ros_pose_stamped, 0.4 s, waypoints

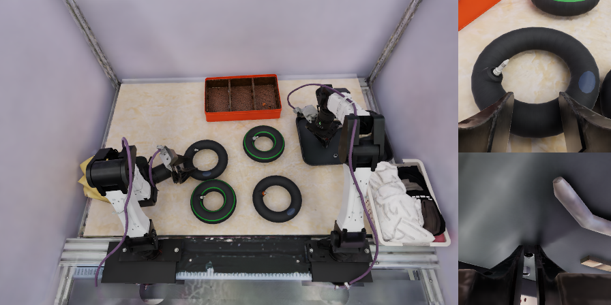R 407 -326 17, -2 -2 -100, 66 -75 0, 12. L 305 193 53, 54 -83 -11, -84 -55 0, 50. Camera -160 10 979, 48 4 -88, 1 -100 -4
right_pose: {position: {x: 0.4073, y: -0.3259, z: 0.0168}, orientation: {x: 0.935, y: 0.353, z: -0.015, w: 0.005}}
right_gripper: {position: 0.0115}
left_pose: {position: {x: 0.3047, y: 0.1925, z: 0.0535}, orientation: {x: 0.657, y: -0.354, z: 0.585, w: 0.318}}
left_gripper: {position: 0.0500}

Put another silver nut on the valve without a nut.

right_pose: {position: {x: 0.3925, y: -0.2415, z: 0.1008}, orientation: {x: 0.924, y: 0.374, z: 0.067, w: -0.036}}
right_gripper: {position: 0.0000}
left_pose: {position: {x: 0.2949, y: 0.1935, z: 0.0314}, orientation: {x: 0.695, y: -0.325, z: 0.542, w: 0.341}}
left_gripper: {position: 0.0497}
